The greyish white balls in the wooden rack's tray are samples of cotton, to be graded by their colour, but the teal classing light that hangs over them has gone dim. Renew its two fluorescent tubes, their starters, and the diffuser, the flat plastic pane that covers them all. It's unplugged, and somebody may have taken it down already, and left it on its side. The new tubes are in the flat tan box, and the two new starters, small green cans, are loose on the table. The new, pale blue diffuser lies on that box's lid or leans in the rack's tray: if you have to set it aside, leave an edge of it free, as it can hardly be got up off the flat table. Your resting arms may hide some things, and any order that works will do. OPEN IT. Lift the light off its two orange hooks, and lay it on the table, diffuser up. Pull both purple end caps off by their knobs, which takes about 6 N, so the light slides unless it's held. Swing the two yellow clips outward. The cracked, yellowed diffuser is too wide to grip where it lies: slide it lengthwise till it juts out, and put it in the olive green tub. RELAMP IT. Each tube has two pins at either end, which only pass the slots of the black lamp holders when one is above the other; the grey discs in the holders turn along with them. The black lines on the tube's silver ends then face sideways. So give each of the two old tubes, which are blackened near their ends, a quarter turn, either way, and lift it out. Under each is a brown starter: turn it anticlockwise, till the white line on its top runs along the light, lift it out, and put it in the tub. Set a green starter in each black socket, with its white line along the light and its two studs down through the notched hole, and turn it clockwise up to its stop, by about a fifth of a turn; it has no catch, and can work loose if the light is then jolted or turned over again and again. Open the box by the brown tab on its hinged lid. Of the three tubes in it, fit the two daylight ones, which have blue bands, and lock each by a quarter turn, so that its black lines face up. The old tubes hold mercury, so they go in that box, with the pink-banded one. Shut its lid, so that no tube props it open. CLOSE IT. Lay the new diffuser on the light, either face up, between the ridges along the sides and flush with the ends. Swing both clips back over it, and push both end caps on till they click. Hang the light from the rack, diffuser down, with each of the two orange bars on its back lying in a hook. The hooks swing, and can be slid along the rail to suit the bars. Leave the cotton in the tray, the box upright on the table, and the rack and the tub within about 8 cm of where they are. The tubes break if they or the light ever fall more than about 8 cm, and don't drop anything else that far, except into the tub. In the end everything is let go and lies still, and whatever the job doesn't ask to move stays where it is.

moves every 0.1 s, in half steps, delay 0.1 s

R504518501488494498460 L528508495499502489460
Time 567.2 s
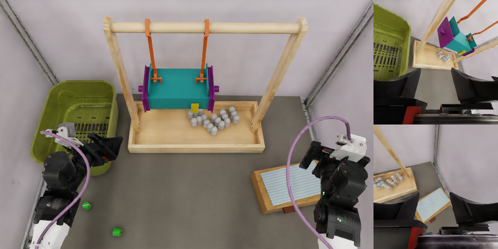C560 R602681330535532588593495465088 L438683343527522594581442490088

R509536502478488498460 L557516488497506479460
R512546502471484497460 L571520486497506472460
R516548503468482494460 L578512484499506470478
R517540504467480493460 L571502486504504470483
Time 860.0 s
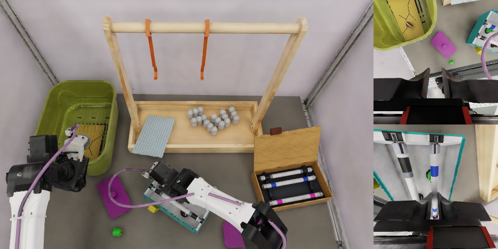C560 R495743318490595531553479582016 L415702316511591539597500474034

R499498502500500500518
hold
hold
hold
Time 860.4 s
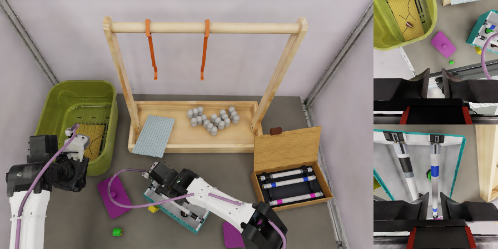C560 R495743317490595531553479582033 L415702316511591539597500474034

hold
R501482496
R502468491
R502468491
R502470494
R503476497
R503484500
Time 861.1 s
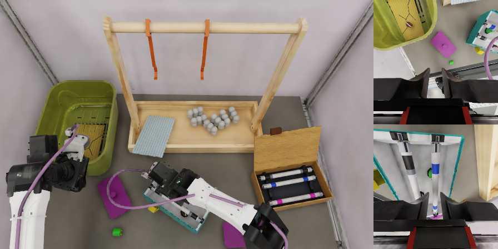C560 R495741316490595531553479582033 L415702316511591539597500474034

R503488500
R500488500
R500490500
R500494500
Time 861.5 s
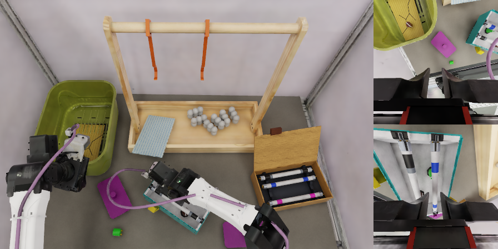C560 R495739316490595531553479582033 L415702316511591539597500474034

hold
hold
hold
hold
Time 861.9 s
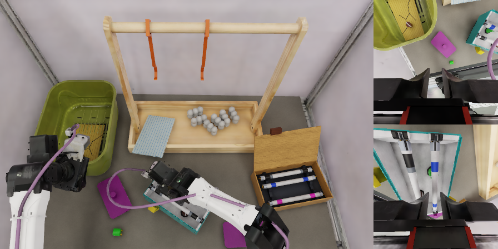C560 R495739316491595530553479582033 L415702316511591539597500474034

hold
R509462471489498501500
R516426440475496502500
R508428444463494513500
R496450455454494524500
R496488468444494526500
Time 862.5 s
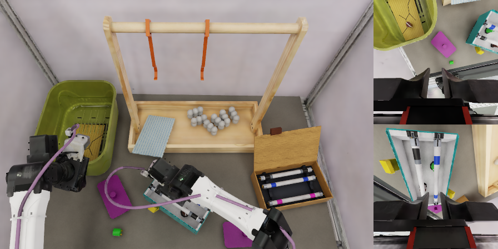C560 R495729312486596525553486584033 L415702316511591539597500474034

R499516476437494526500
R497524479434492526494
R489532475431488526494
R486534473431486526495
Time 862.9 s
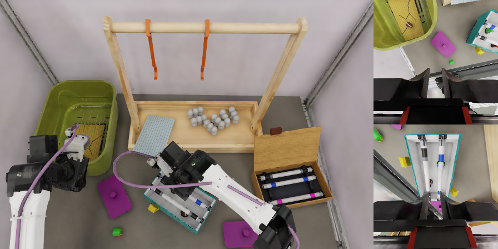C560 R496724312472596505555511583030 L415702316511591539597500474034

R485530474432488529500
R484530484437490529500
R484534494443494528500
R479542488456494521500
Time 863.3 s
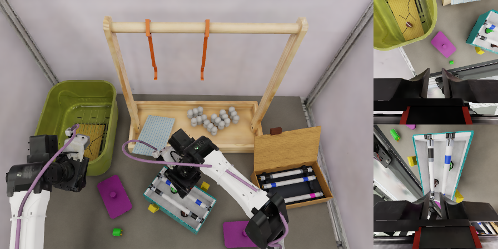C560 R495726313462591482551537578028 L415702316511591539597500474034

R476546475466492516500
R477544468474492510500
R477546468478492508500
R479552469479492506500
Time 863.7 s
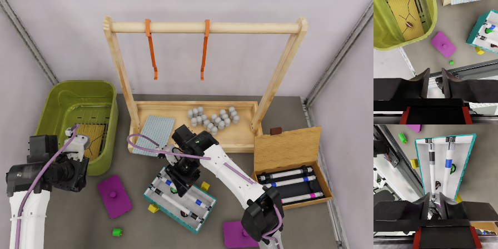C560 R493728313457586474549547573028 L415702316511591539597500474034

R482556472481494505500
R483556473481494505500
R484554476482496503500
R484550476482496503500
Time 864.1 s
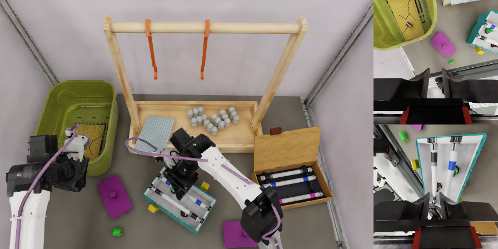C560 R492731311456586472547548574028 L415702316511591539597500474034

R487546479482496503500
R489542478482496503500
R491542480480498502500
R494542479480498502500
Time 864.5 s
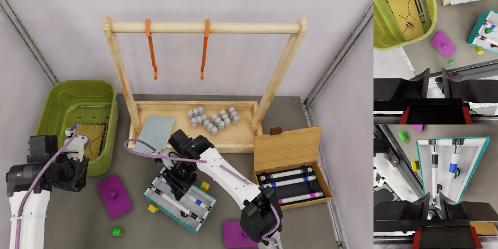C560 R491732311456585472546548574028 L415702316511591539597500474034

R494540479480498502500
R494540479480498502500
R495536481482498500500
R495522488489498501500
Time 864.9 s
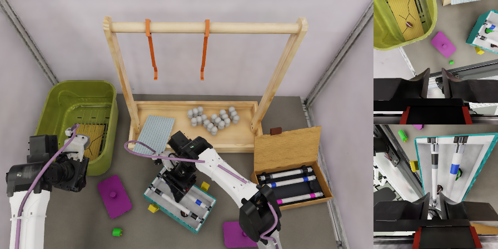C560 R490735309456584468546552572028 L415702316511591539597500474034

R497504495
R498494499
R500492500
R502494501
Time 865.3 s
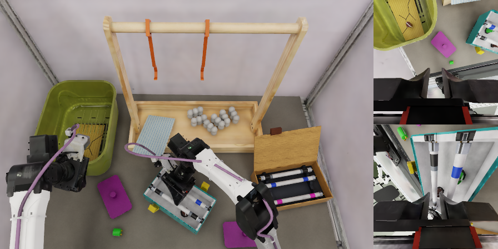C560 R490738308456582464546555570028 L415702316511591539597500474034

R502494501
R502494501
R502494501
R502494501
R502494501
R502494501
R492504501503500503500
R483516502505502504500
R482524493503500503500
R483528483500500500500
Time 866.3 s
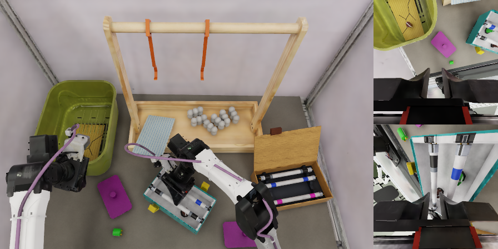C560 R489740308456582464545555570028 L415702316511591539597500474034

R487516487
R489508494
R493500502
R495498503
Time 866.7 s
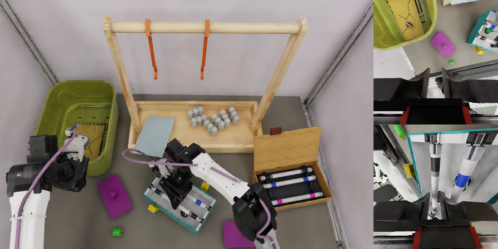C560 R488742306456582463544555571028 L415702316511591539597500474034

hold
hold
R497498500500504500472
R500498500501502498472
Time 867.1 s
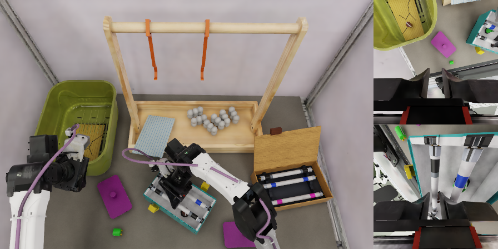C560 R487742306456582464544555571023 L415702316511591539597500474034

R500498500501500498482
R500498500501500498485
R500498500501500498485
R500498500501500498485
R504502508515502489490
R507506516529504480490
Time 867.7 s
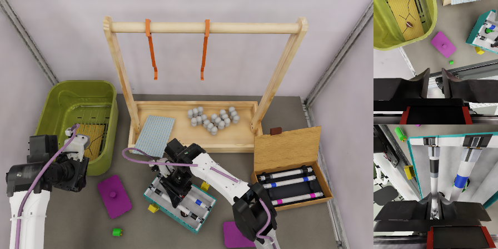C560 R487742306456583465545554570015 L415702316511591539597500474034

R510508519541506472490
R512508520548506467490
R513506521551506464490
R514504524552508465490
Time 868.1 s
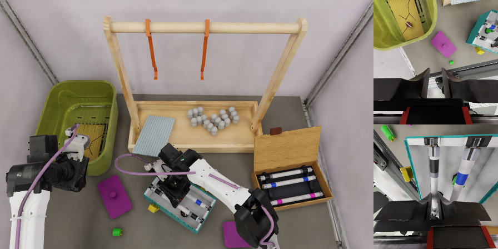C560 R487742306466592479550537578015 L415702316511591539597500474034

R515504523553508464490
R516502524555508465490
R516498524556508464490
R516496524556508464490
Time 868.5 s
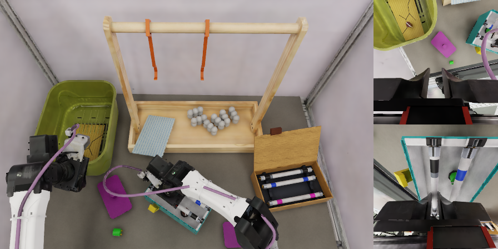C560 R488743307481598502554509584015 L415702316511591539597500474034

R516494524556508464490
R518492523558508465490
R511496515554504467490
R505500509550502468490
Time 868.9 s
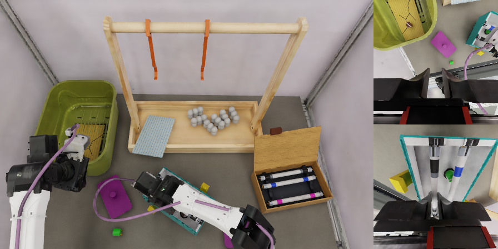C560 R487742306495597525553481583015 L415702316511591539597500474034

R505500512538502477490
R509504520525504482490
R515508528517506486490
R518510531514506486490
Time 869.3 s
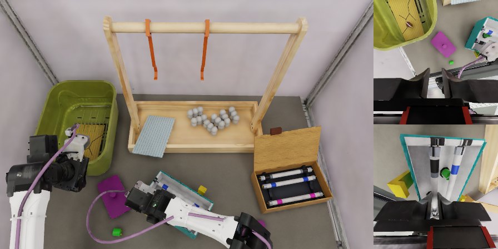C560 R486741303500593537550468581015 L415702316511591539597500474034

R517512530513506487514
R517512530513506487512
R515510526510504488511
R510508519508502491500
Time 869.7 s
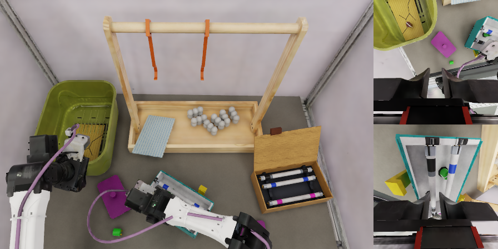C560 R487742305503592540550464579027 L415702316511591539597500474034

R507504514505502494500
R504500511
R501484496498498499500
R499472479492498501500
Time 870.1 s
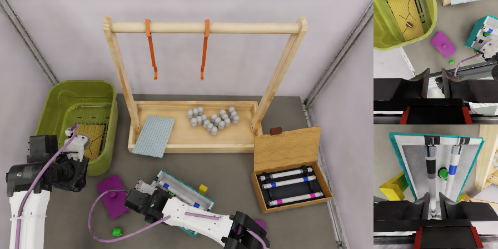C560 R488743306507590542549460577027 L415702316511591539597500474034

R494472476478496511500
R489480478464494522500
R489486478452494533500
R489486478444492539500
